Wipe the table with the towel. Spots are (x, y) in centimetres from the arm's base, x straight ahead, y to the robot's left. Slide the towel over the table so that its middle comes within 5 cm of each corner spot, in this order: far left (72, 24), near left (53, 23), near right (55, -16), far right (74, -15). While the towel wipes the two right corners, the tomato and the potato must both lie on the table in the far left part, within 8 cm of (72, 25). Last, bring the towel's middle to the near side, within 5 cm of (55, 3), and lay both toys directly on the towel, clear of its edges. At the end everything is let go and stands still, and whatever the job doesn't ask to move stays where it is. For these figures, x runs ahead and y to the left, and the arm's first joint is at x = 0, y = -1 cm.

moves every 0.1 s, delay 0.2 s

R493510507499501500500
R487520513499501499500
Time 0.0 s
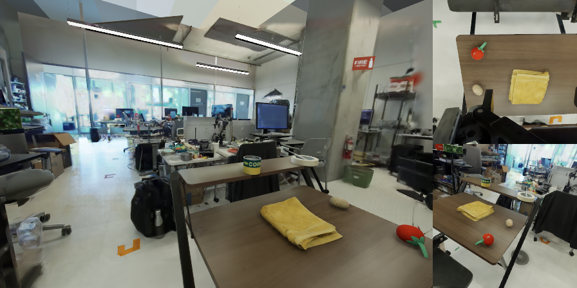C512 R626471305492599513411498455089e662396180

R476536524498502499500
R465548533498503499500
R457559539497503499500
R453565543496503499500
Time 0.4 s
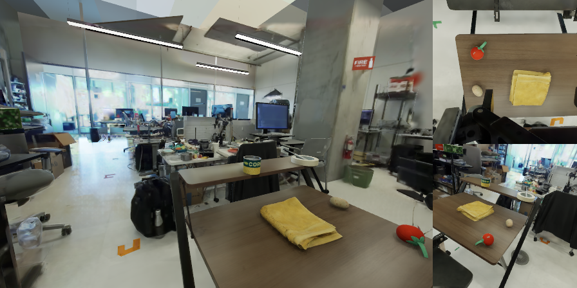C512 R624476308493599513410499455089e660394185

R451566546496504499500
R451565549497504499500
R450563551497504500500
R450563552497504500500
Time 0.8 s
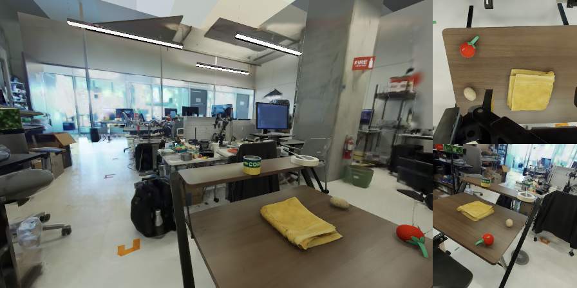C512 R612495318495599510410500457089e652390205

R450563552497504500493
R449564552497504500493
R449565552497504500492
R448565553497504500500
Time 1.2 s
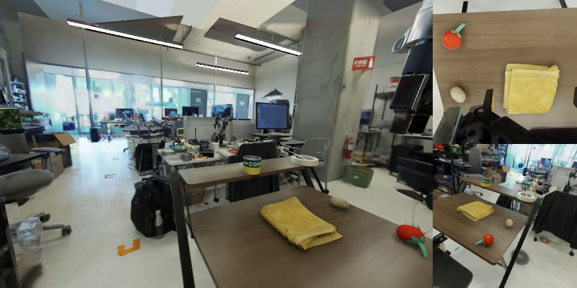C512 R600514331497600507409500459085e641392228

R448565553498505500495
R448565553498505500500
R449567553498505499500
R449567553498504499500
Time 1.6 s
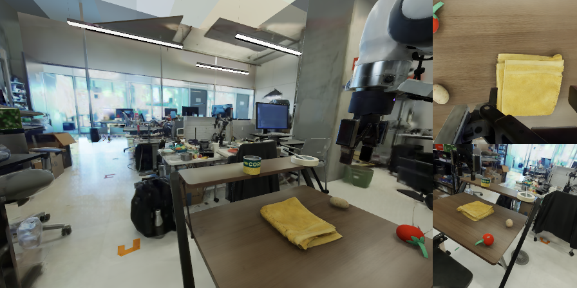C512 R588533343498600504408500461078e630402250

R455571547498504499500
R462575541498504499500
R474570529497504499500
R482563521498504499500
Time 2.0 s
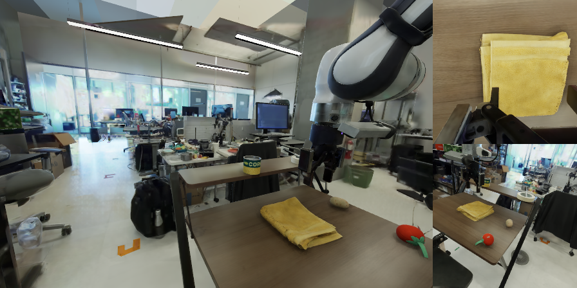C512 R576552355499600502407500464077e620419266

R488547515499503500500
R490532511
R491515509
R492504508
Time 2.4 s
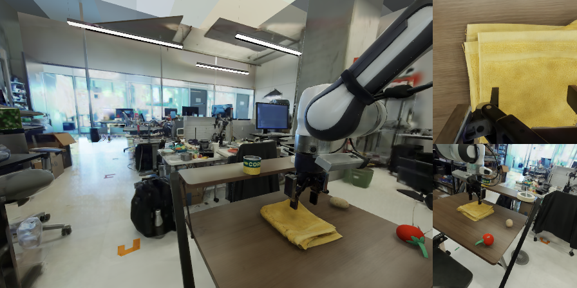C512 R572572359501600499406501465077e614435275

R493498507501503501500
R493497505
R494498504
R495499502
